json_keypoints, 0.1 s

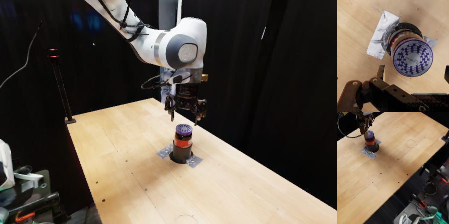R 660 105 163, 0 0 -100, 63 -78 0, 84. Camera 307 -316 487, 49 74 -46, 84 -54 4
{"arm": {"points": [660.6, 104.6, 283.0, 627.9, 145.5, 163.2, 692.8, 64.6, 162.8]}}

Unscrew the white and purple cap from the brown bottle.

{"arm": {"points": [667.3, 106.8, 255.5, 634.6, 147.7, 135.7, 699.7, 67.0, 135.3]}}
